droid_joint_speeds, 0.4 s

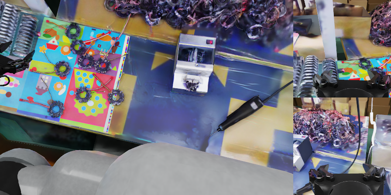R joints 84 -75 -85 116 4 -30 -78, 297 -463 269, 78 28 -57, 34 -94 0, 89. L joints 106 -48 -61 -95 -37 11 28, 361 510 146, 82 -15 -55, -16 -99 3, 89. Camera 108 12 1133, 18 4 -98, 23 -97 0

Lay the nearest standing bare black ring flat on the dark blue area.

[0.00, 0.00, 0.00, 0.00, 0.00, 0.00, 0.00, 0.00, 0.16, 0.27, 0.38, 0.26, -0.45, -0.24, -0.61, 0.00]
